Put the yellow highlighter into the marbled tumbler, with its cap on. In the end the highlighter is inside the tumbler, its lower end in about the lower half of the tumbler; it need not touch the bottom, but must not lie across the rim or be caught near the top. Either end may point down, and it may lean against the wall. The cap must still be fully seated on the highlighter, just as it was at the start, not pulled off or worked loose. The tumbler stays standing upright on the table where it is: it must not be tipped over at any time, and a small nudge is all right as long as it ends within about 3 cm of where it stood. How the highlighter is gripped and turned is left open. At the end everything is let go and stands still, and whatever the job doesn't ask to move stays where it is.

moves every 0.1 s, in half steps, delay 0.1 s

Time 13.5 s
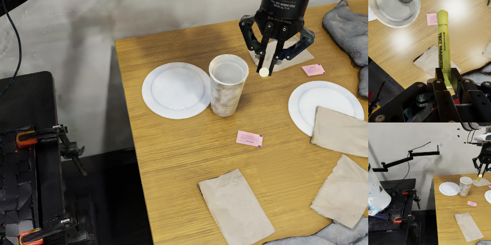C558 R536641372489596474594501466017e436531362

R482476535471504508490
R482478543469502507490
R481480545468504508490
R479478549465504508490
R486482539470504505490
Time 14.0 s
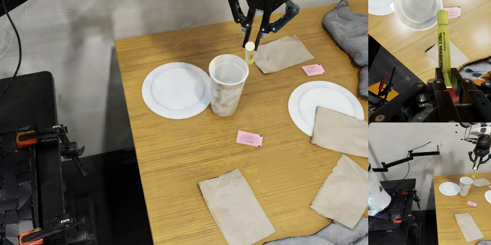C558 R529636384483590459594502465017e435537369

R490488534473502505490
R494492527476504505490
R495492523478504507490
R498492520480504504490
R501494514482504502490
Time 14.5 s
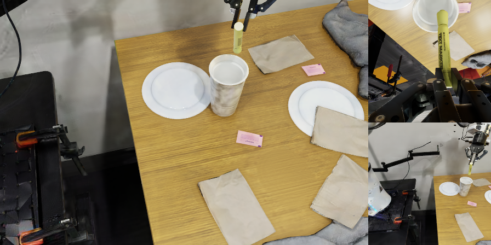C558 R525634393479583448594502465017e437546375

R503494508485504502490
R504492504487504502490
R504492501489504500490
R504492501489504500490
R503492500489504500490
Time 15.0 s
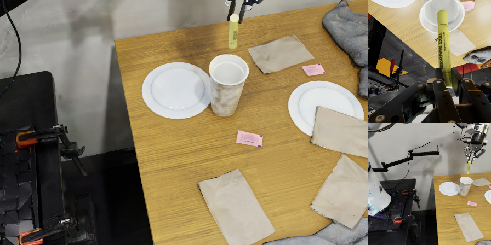C558 R523634398478579443594501466017e439553378

R506492497492504500490
R508494491493506502490
R511494485494506500490
R511494483496506499490
R511494483496506499490
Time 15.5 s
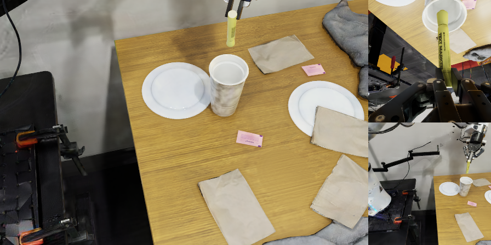C558 R523634400478577441594501466017e440557379

R506494484497506500490
R507494487
R505498491
R501498496
hold
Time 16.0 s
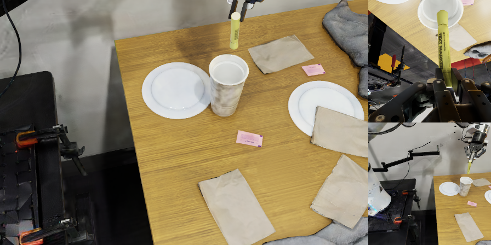C558 R524633398476577441593500464017e442558378

R497502503
R497502503
hold
hold
hold
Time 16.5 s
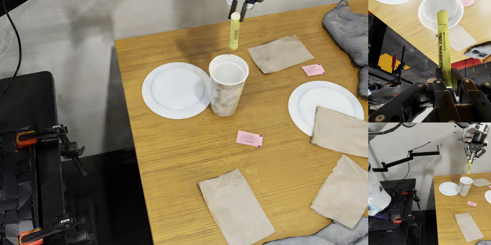C558 R524633398476577440593500464017e442558377

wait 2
R493508478
R490516455
R488538451
R485552454
R484570467
R486582479
R488560489
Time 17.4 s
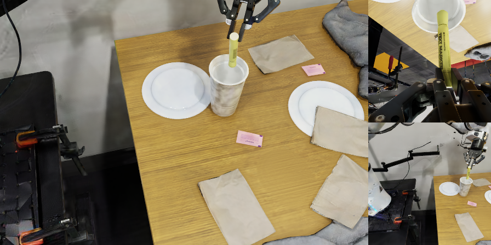C558 R524642392476576439593500464017e441556378

R490568499
R494578503
R496564504
R497570503
R499568504506502500490
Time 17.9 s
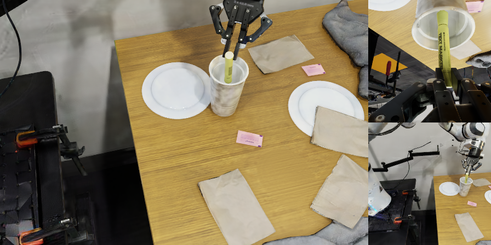C558 R522654391477575438594499465017e441559379

R499566504507502498490
R500552506507504498490
R499550507507502498490
R496552510506502500490
R495552512
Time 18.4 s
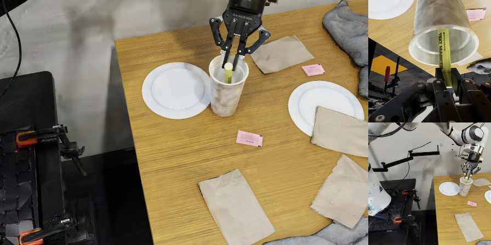C558 R523661390477575438593499465017e442563379

R495552512
R495550514
R495548517
R494548519
R494548519
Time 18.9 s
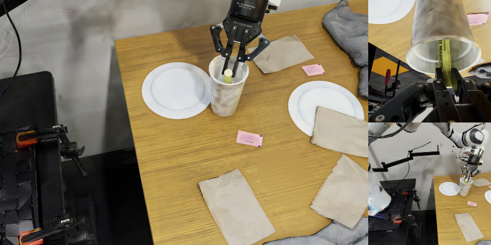C558 R523665389476575439593500464017e443565379

R500500500500500500490
hold
hold
hold
R497504503500516500490
R495510506500534500490
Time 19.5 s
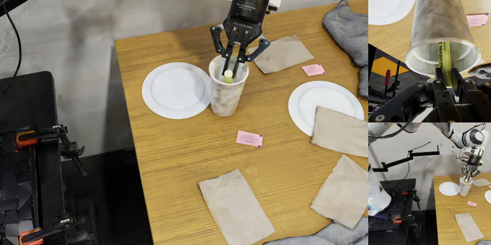C558 R523665389476575439593500463017e444566379

R495520512501538501490
R499528513504534501490
R501532514506528500490
R501532517506524500490
R497528521506522500490
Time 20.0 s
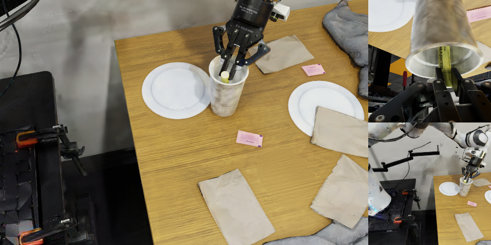C558 R522667389465574443585499447017e448572376

R497526521506522500490
R498520520506516503490e515546489
R501516514506512503490e510536493
R505510510506506500490
R506508508
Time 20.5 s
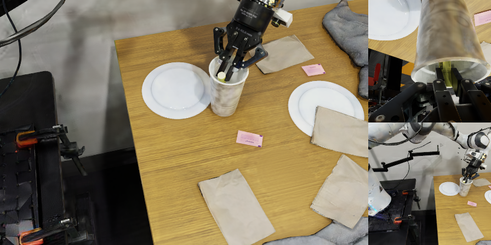C558 R520670391460574447579499439017e451578375

R505504507
R505504507
R503504503
R501504501
hold
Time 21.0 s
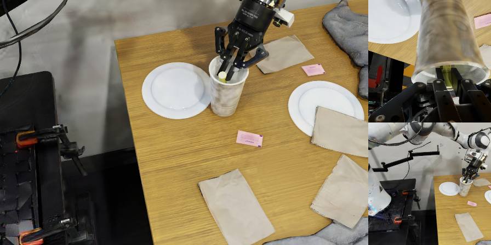C558 R521671392459575448578500438017e451579374

hold
hold
hold
hold
R501500499500500500514
R501500499500500500514
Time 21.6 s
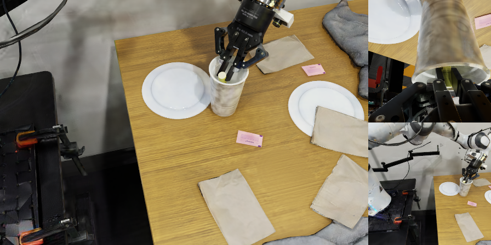C558 R521671392459575448579500438017e451579375

R501500499500500500514
R500500500500500500507
R500500500
R500500500
R500500500
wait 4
R501496501
R501492501
R504450504
R506406505
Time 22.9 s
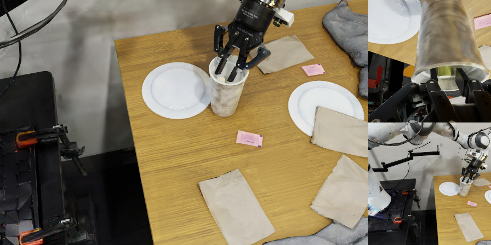C558 R521670392460576448579500438031e451579374

R505380507
R502370507
R499390504500500503540
R499414499499500504540
R495448493497500503540
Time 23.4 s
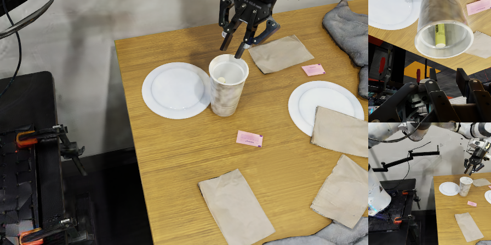C558 R523653395460577450579500438037e451574374

R497472489497500503540e500498500
R497484486496500502537e497500503
R494488489496500504529
R490492493496500504520
R490496496497500503512
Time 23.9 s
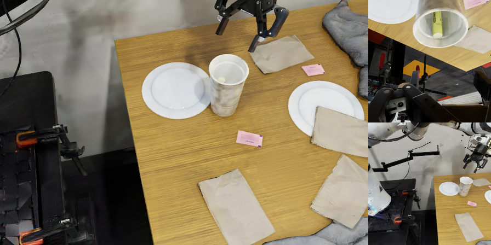C558 R524648394460576449579500439080e451573374

R494498497
R496498499
R496498499
R497498497
hold
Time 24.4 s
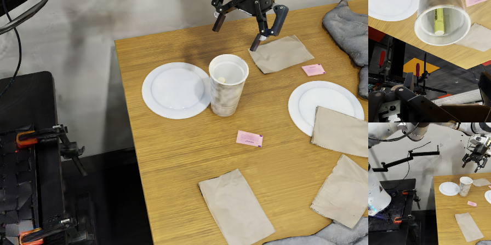C558 R523648394460576448579500439088e450573374

hold
hold
hold
hold
hold
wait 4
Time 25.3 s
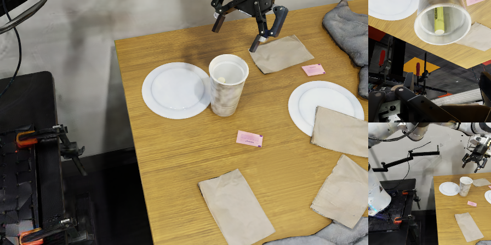C558 R522648394459575448579500439088e450573374

hold
hold
hold
hold
hold
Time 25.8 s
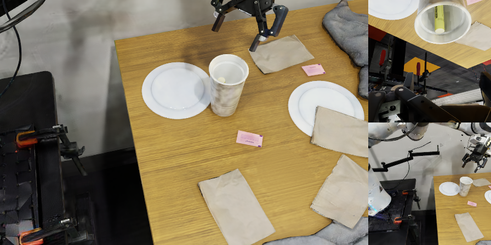C558 R522647393459575448579500438088e450572374

hold
hold
hold
hold
hold
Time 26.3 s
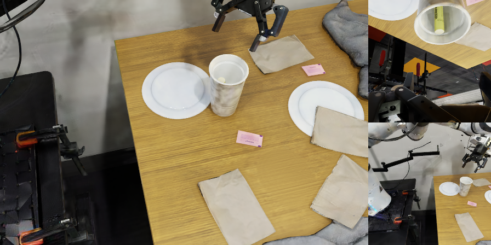C558 R523647394460576448579500439088e450572374

hold
hold
hold
hold
hold
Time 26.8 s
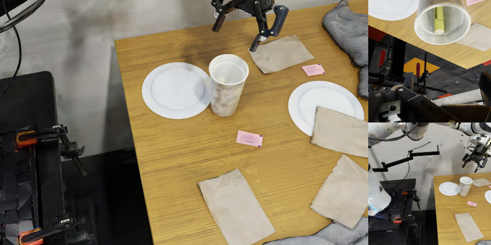C558 R523647394460576448579500439088e450572374

done
